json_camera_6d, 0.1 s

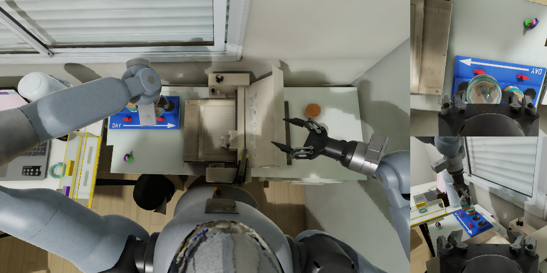R 214 -16 674, -79 -32 52, 51 -81 28, 79. L -187 -102 858, -11 7 99, -99 12 -12, 64. Camera 1002, -5 -22 -97
{"right": {"position": [0.214, -0.016, 0.674], "rotation": [-0.334, -0.486, -0.808, 0.512, -0.813, 0.277], "gripper": 0.079}, "left": {"position": [-0.187, -0.102, 0.858], "rotation": [0.129, 0.990, -0.053, -0.986, 0.122, -0.115], "gripper": 0.064}}

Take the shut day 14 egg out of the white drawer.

{"right": {"position": [0.249, -0.010, 0.664], "rotation": [-0.299, -0.497, -0.815, 0.584, -0.771, 0.256], "gripper": 0.080}, "left": {"position": [-0.201, -0.093, 0.862], "rotation": [0.024, 0.999, -0.041, -0.987, 0.017, -0.161], "gripper": 0.022}}
